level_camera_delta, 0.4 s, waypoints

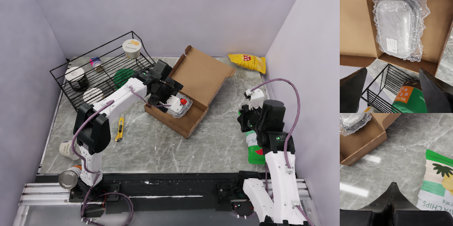R 294 742 423, -24 56 79, 96 -1 29, 0. L 4 799 572, 45 86 25, -54 49 -69, 85. Camera 963, 2 86 51, 100 -2 0

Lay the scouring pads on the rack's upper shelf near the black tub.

R500500500500500500500 L532603542512495492501
